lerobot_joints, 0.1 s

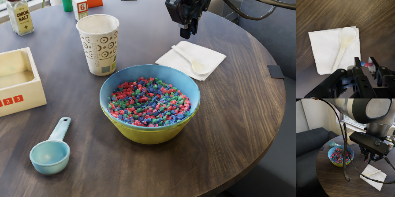R joints -7 16 -7 -95 1 113 -22, 634 -147 109, 2 -1 -100, -13 99 -2, 21. Camera 231 315 442, 57 -50 -65, -66 -75 0
{"j1.pos": -7.1, "j2.pos": 16.3, "j3.pos": -6.5, "j4.pos": -95.1, "j5.pos": 1.5, "j6.pos": 113.2, "j7.pos": -22.0, "grip.pos": 23}

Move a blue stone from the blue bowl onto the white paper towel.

{"j1.pos": -10.2, "j2.pos": 23.4, "j3.pos": -7.3, "j4.pos": -85.4, "j5.pos": 2.8, "j6.pos": 109.1, "j7.pos": -26.9, "grip.pos": 0}
